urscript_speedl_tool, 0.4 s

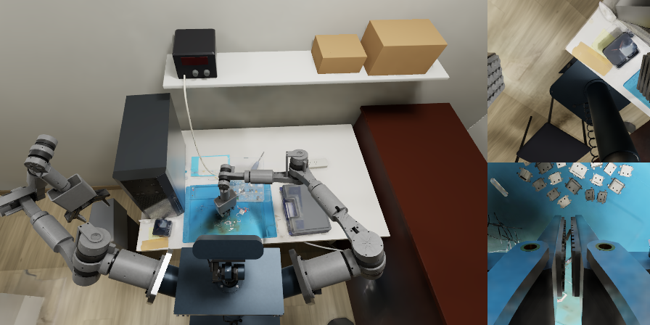R -63 1240 447, 0 100 0, 82 0 57, 3. L -525 918 335, 3 100 -4, 73 0 68, 81. Camera 1243, 1 86 51, 100 -2 0

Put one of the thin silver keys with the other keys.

speedl(in_tool([0.011, 0.053, -0.105, 0.00, 0.01, 0.53]), a=5) # right
rq_move(255) # right
speedl(in_tool([0.000, 0.000, 0.000, 0.00, 0.00, 0.00]), a=5) # left
rq_move(0) # left
